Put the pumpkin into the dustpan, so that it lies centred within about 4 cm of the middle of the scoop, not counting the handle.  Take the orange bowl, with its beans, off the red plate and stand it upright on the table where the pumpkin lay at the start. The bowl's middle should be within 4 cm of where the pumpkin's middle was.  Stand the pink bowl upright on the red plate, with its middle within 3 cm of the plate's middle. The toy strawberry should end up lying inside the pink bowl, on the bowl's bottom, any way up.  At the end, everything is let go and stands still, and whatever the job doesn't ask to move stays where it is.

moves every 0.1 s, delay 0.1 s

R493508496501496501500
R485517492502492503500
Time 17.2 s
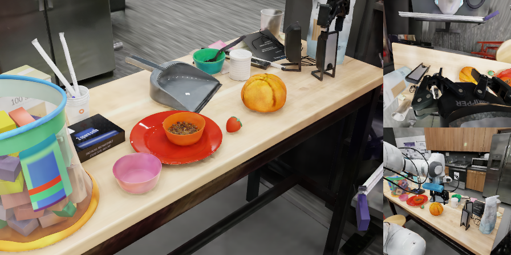C533 R603627558503600495434499425087e692544485

R471532485504485506500
R461544479506480508500
R455554475507476510500
R454559473507474510500
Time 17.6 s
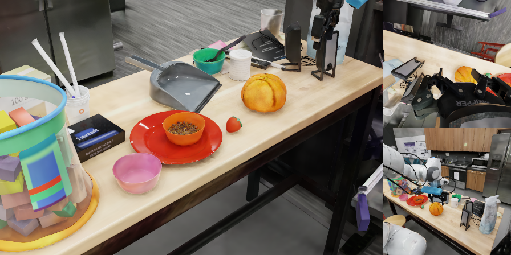C533 R593637554498600501447500415087e690543488

R460564477505477509500
R466567481504481508500
R475570489502487505500
R482573494500493503500
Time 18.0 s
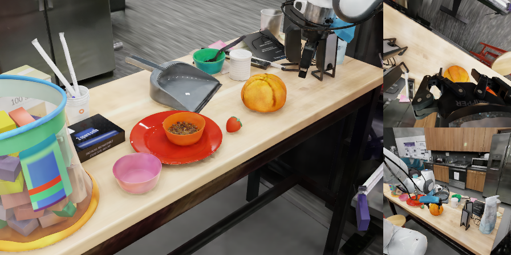C533 R582656548490599506465502406087e683541494

R488562498499496502500
R491552499
R493532500
R494516499
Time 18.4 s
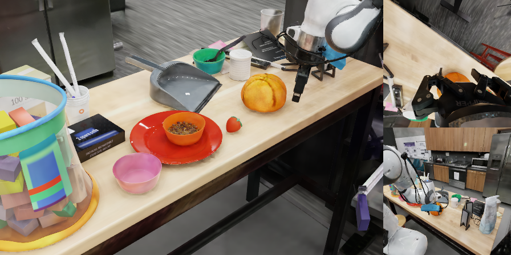C533 R581672547490599505467502405087e672539501

R495504499
R495498499
R495497499
R495497499
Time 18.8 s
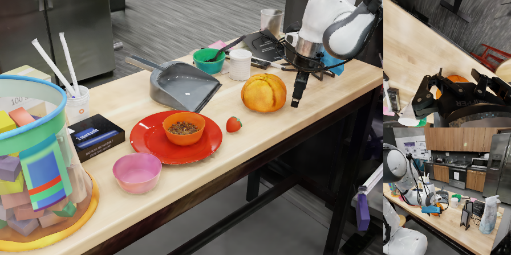C533 R580675547490599505468501405087e668539503

R497497499
R498498499
hold
hold
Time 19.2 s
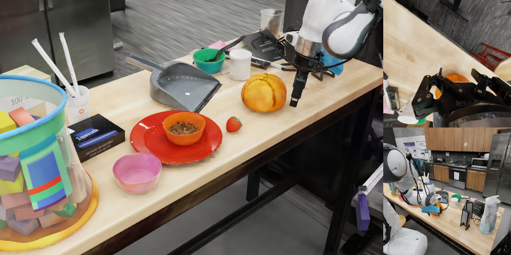C533 R579675547488599505469501405087e668539503

hold
hold
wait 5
R491501503501500502500
R480503507502500504500
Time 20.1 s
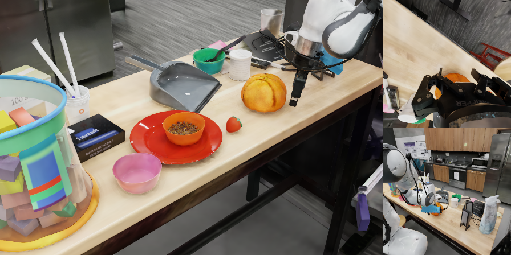C533 R579674547487599505469501405087e668539503

R466505511503500506500
R456508514503501507500
R446512518503501508500
R439514521503501509500
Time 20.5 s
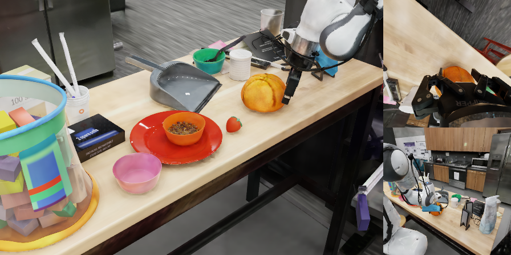C533 R569673550479597509470502405087e663539506

R434517523503502510500
R432518524503502510500
R432519523503502509500
R434519523503502509500
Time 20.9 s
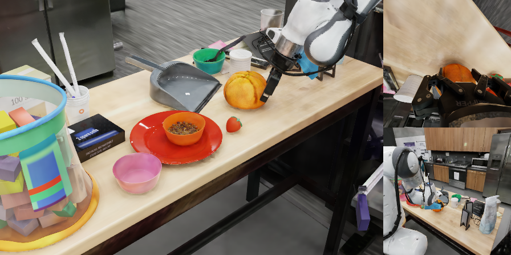C533 R554674555469594513469503405087e652541511

R439517521502502507500
R445515521501501506500
R450512520500501503500
R452510519
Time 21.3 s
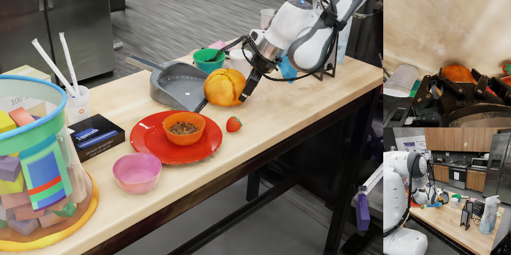C533 R539676560461591515469503405087e641546518

R454507518
R455506517
R457505518
R458504518
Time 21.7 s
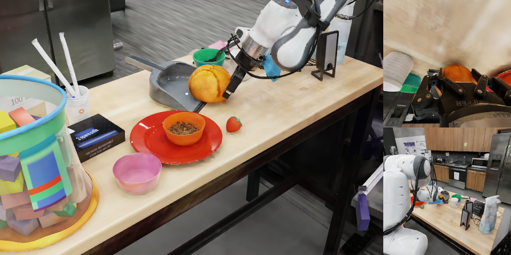C533 R525675564459590515469502405087e633550522

R458504519500502497500
R458505519500502497500
R460507519500502497500
R462510519500501497500
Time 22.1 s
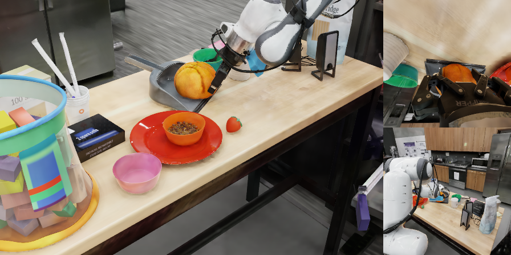C533 R515672567458590515469501405087e629553524

R473512516500501497500
R483513513500502497500
R492513510500501497500
R496512508500501496500
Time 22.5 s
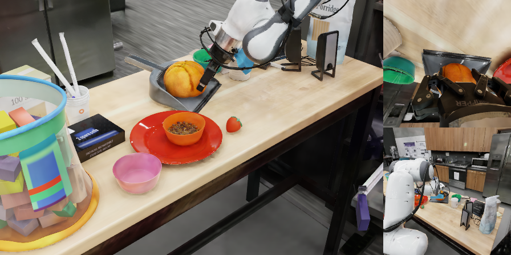C533 R507672569458589515469501405087e625556526

R499511507500501496500
R499511507500501496500
R499509506500502497500
R500507505
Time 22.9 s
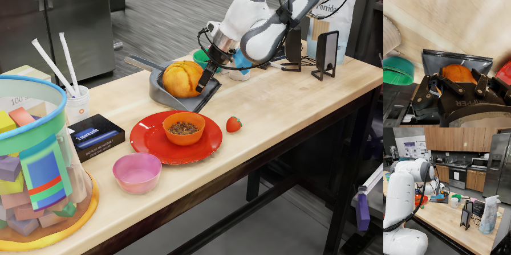C533 R507674570460590515469502405087e623557526

R500504503
hold
hold
R500498499
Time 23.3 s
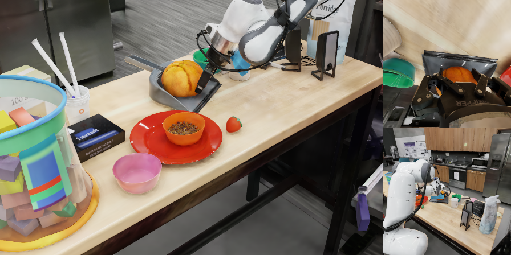C533 R507676572461591515468502405087e622558527

R501498499
R501499499
R501499499
R501499499
R501499499
R502499499
R502499499
R512492496
R522485492
R533475480499500499500
R541467469498500498500
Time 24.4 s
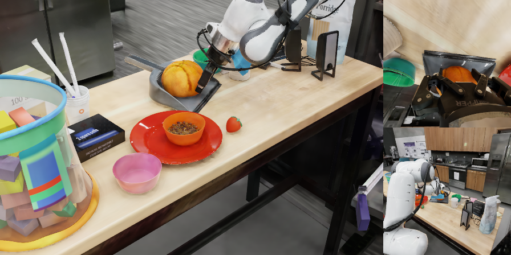C533 R508674571461591515468502405087e624557526

R528466450491500493486
R513469435485499489486
R493474425480499486476
R477480423479499486487
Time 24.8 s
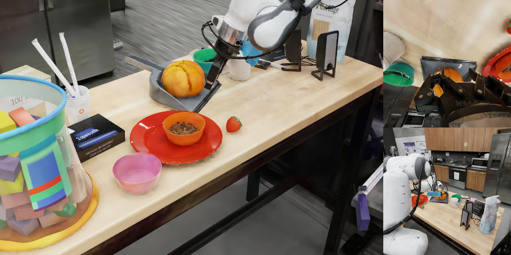C533 R514664555471596506468496405073e631551521

R466490426478500486477
R459500428478500486486
R460510441480501488484
R463516454483501491491
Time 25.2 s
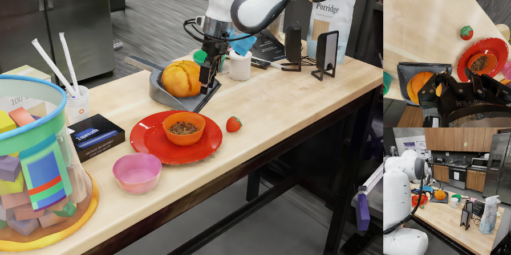C533 R509660535485598490467485407052e628552519

R471515472488501495495
R479511485491501498500
R486505492493501500500
R490501494494500500500
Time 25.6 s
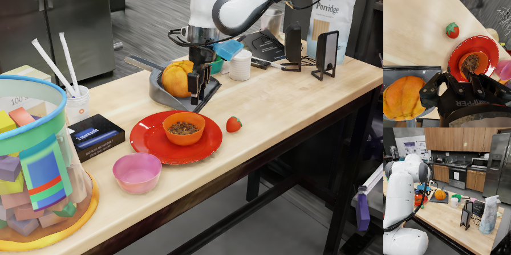C533 R503664527492598482465480408045e620558521

R492499494495500501500
R492500494496500501500
R494501495496500501500
R496502497
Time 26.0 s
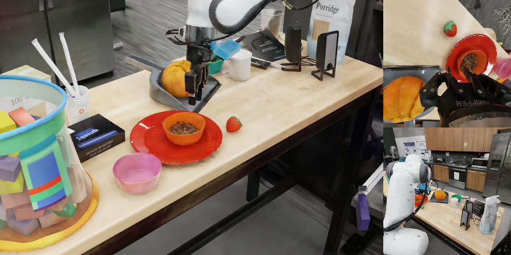C533 R502663526492597479464477409045e619560521

R498502499
hold
hold
hold
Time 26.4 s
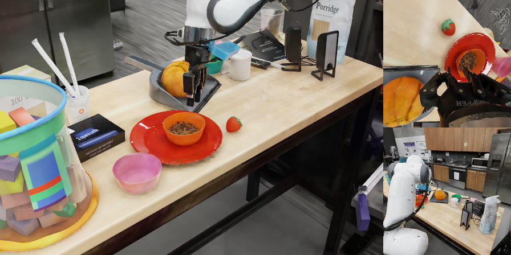C533 R501664526492597477464475410045e618560522

hold
hold
hold
hold
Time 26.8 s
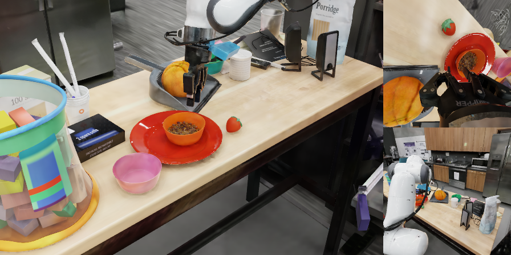C533 R501664526492597477465475410045e617561522

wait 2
R498510493
R495521486501502500500
R494528485
R493532486
R493527492501503501500
R494521497502504502500
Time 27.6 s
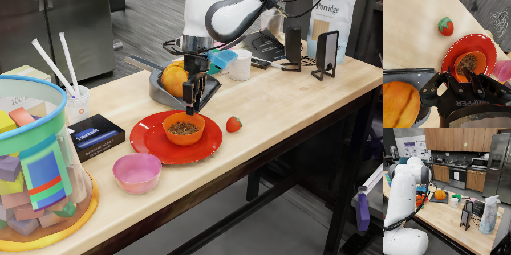C533 R500671521493597476466475409045e615563522

R495512500502504502460
R496507500502504502460
R497504500502503502460
R497503500502503502467
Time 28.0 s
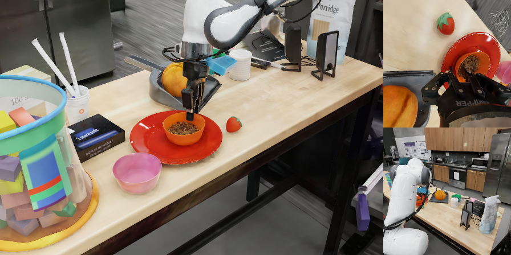C533 R500673521493597475466475410028e614564522

R497503500502503501477
R497503500502503501486
R498504500502503501500
R499504500502502501500
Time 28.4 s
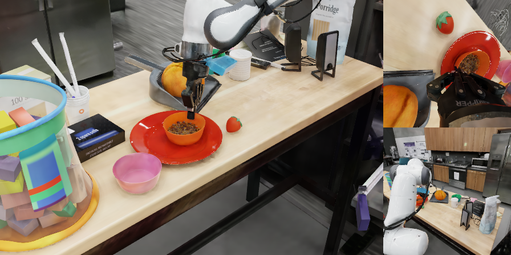C533 R499673521492597476464474410003e614564522

R501504501
R502505501
R503504502
R503504502
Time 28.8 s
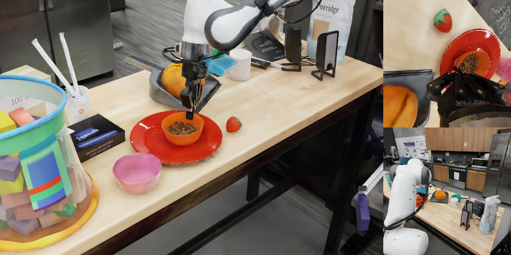C533 R498673521490597476463474410003e614564522

R503504502
R503494502
R503484502
R508463505
R514443508
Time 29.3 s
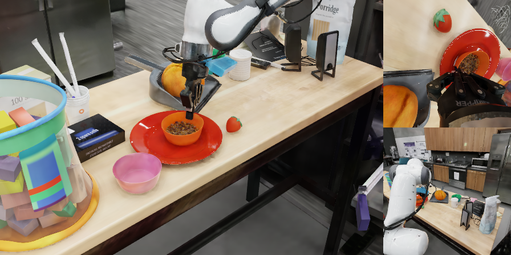C533 R498672521489597477463474411003e615563521

R515447508
R515459506
R513476503
R512489501499499497497
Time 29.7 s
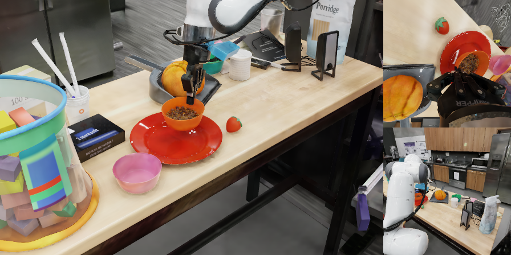C533 R499661522488597478463476410003e619559520

R510494501499499497497
R507493502
R504492501
R502493500
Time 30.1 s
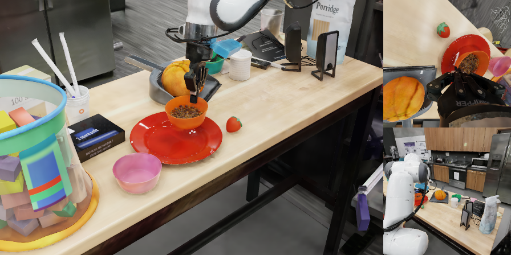C533 R501660523491597478463476410003e620558520

R500495499
R499498498
R498501498
R498502499
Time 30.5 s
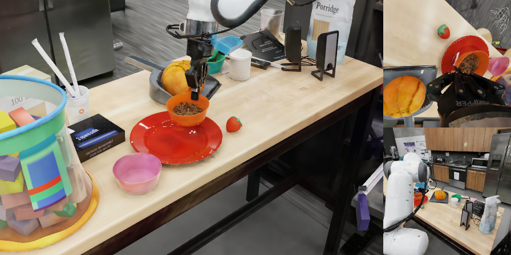C533 R502658523491597478463476410003e621557520

R498502500
R499502500
R499502500
R499502500
R498502500
R498502500
R498501500
R498501500
R498500500
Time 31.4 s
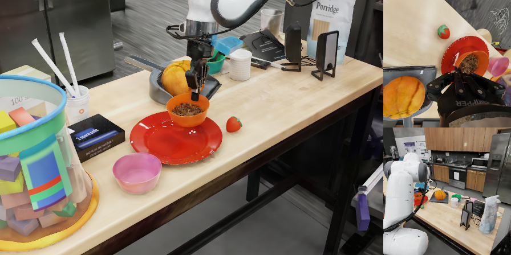C533 R502658523491597478463476410003e621557520

R498500500
R498500500
R508499507
R519499514500502500497
R539499526500503500497
R556497535500504501497
R569494541501505501497
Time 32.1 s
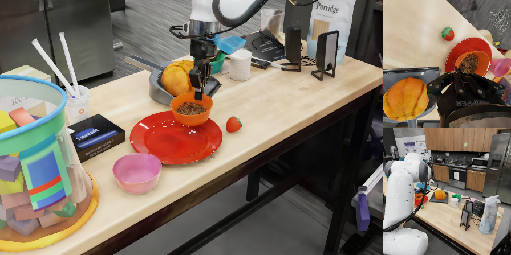C533 R506660527492597477462476411003e623556521

R577492544501505501497
R581491543502506502497
R581492542502506502497
R581493541502506502497
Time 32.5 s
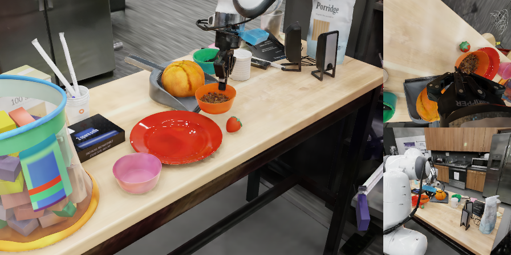C533 R525659542492597476458475413003e635549521

R580494540502505502497
R577496539502505502497
R575498539502506502497
R563513531502505502497
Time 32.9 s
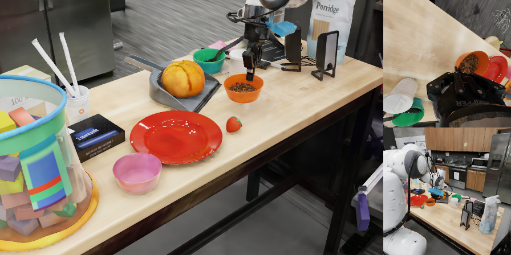C533 R550659558491597477454475415003e647543518

R551528524502504502497
R532535512502503502497
R518537504502502502497
R507530500
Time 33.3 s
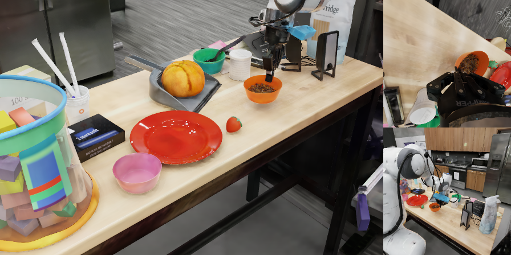C533 R562666564490597478451475416003e651542517

R501524500
R498514500
R497507500
R497502499
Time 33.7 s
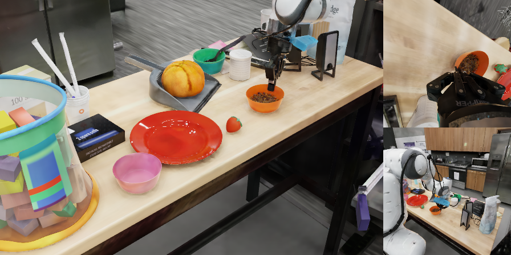C533 R564673564489597478451476416003e649543519

R497500499
R498500499
hold
hold
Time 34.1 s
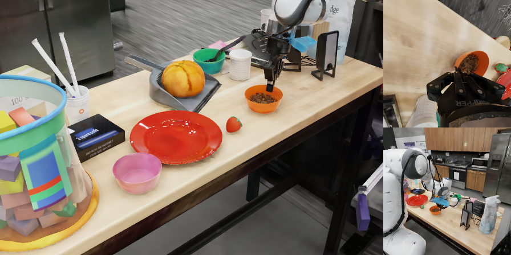C533 R562674564488597479451476416003e649543519

R502500500
R502499500
R502499500
R502499500
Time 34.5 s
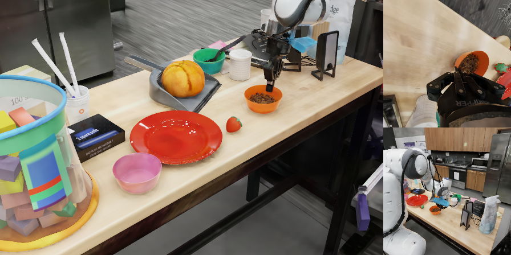C533 R562674564488597479451476416003e649543519

R502499500
R502499500
hold
hold
hold
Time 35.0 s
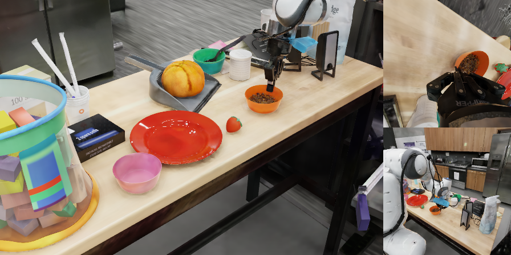C533 R563674564488597479451476416003e649543519

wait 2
R499499500500499500537
R499499500500499500537
R499499500500500500535
R500500500500500500525
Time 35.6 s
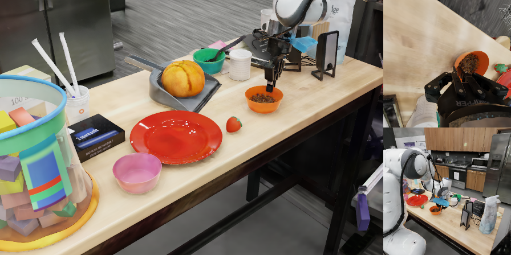C533 R563673564488597479451476416023e649543519

R500501500500500500516
R500501500500500500507
hold
hold
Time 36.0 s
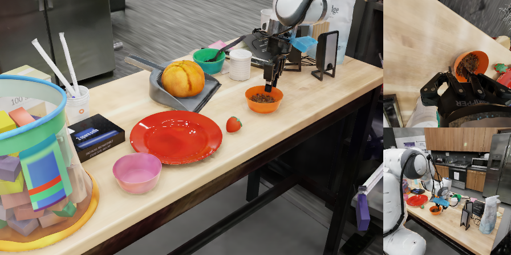C533 R563673564487597479451476416039e650542518

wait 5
R501487503
R503472507
R500456503500501500500
R497445497499503499500
R482454476499508498500
R469469458499513497500
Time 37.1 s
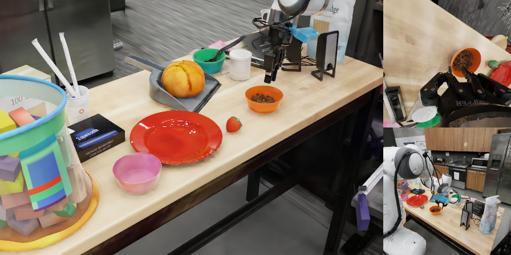C533 R561661563484597480450475417039e653541514

R456486440499515496500
R449496431499517496500
R444500432500518497500
R442502435500519498500
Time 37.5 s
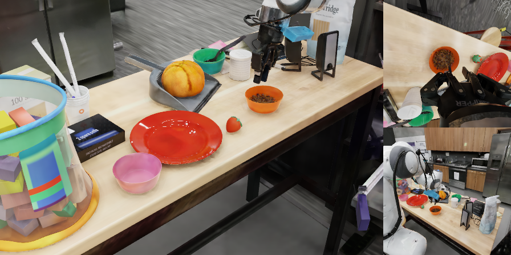C533 R549657545483597481440475424039e654541510

R440503438500519498500
R439505440500519498500
R437505440500519498500
R435506439500520498500
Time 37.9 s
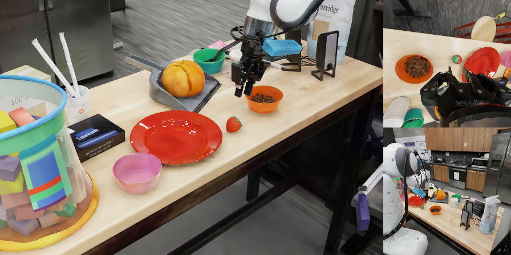C533 R534657524481597484428475435039e649542509

R434506437499520498500
R433506437499520499500
R432506436499520499505
R431507437499520499505
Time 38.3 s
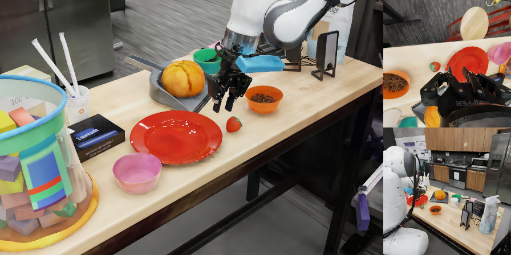C533 R518657503479597488418475449040e639545509

R430507436499520499500
R430508437499520499500
R432513440500520498500
R434517442501520497500
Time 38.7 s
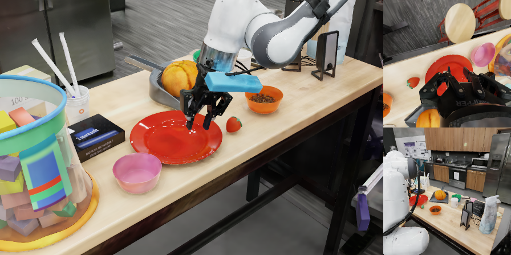C533 R501657481475596490411473464045e626552506

R442520454501518496500
R450522465501515497500
R464518484502511497500
R476512499502508497500
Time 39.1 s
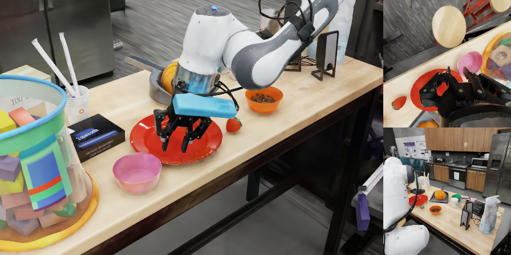C533 R487661463475596492407473476045e613562500

R485507507503506497500
R491503510503505498500
R494502509503505498500
R496503508503504498500
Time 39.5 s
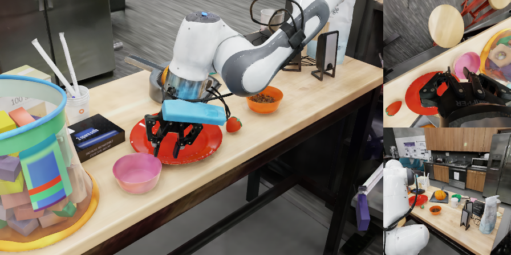C533 R483662463475597493406474479045e609567499

R497504506502503498500
R498504503
R499503501
hold
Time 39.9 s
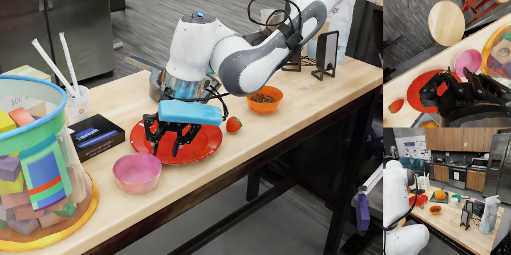C533 R482664464476597495405476481045e608568498

hold
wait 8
R497514501
R493528500
R492529500
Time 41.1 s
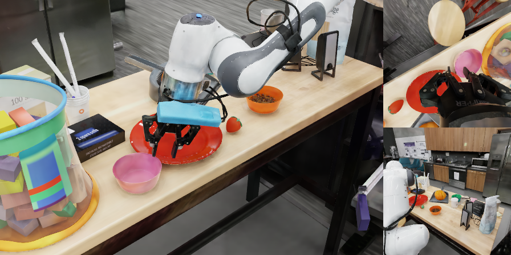C533 R482665464477597496404477482045e607569498

R489531498
R486528497
R485521496
R486516496499500503500
